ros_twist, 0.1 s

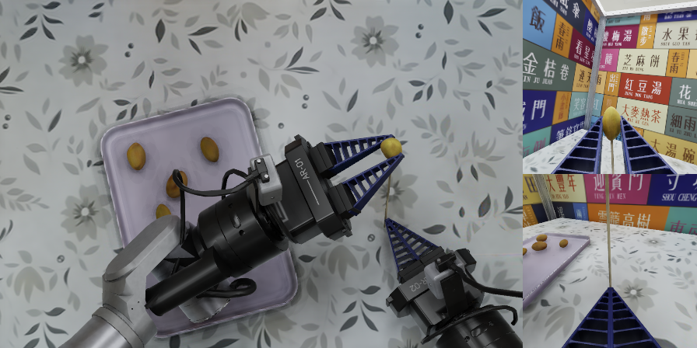R 349 -150 54, 85 49 -19, 50 -87 0, 2. L 392 -122 263, 37 -83 41, -93 -33 17, 22. Camera 134 28 1151, 26 -1 -97, -3 -100 0

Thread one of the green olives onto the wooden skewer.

right_twist: {linear: {x: 0.000, y: 0.000, z: 0.000}, angular: {x: 0.00, y: 0.00, z: 0.00}}
right_gripper: {position: 0.000}
left_twist: {linear: {x: 0.000, y: -0.001, z: -0.013}, angular: {x: 0.03, y: 0.00, z: 0.00}}
left_gripper: {position: 0.017}
